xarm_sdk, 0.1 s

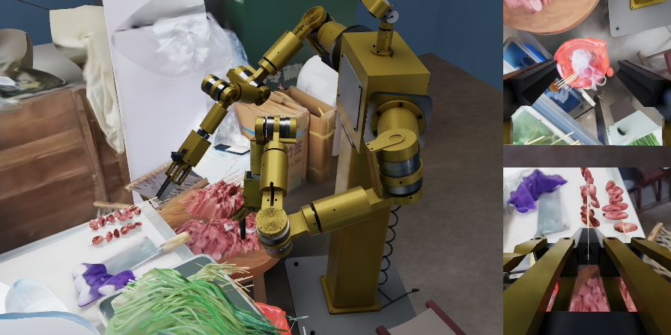R 616 47 245, 61 36 -71, 35 -92 -17, 1. L 335 255 220, 0 0 -100, -98 21 0, 77. Camera 497 1558 1369, -9 -82 -56, -99 11 0
right.set_servo_cartesian([615.9, 47.4, 244.9, -166.8, -43.2, 11.8])
right.set_gripper_position(6)
left.set_servo_cartesian([335.0, 255.2, 220.1, -179.8, -0.1, -101.9])
left.set_gripper_position(722)

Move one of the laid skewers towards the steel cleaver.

right.set_servo_cartesian([615.8, 49.8, 246.7, -166.7, -43.1, 11.7])
right.set_gripper_position(0)
left.set_servo_cartesian([334.9, 255.2, 220.0, -179.9, -0.1, -101.9])
left.set_gripper_position(726)
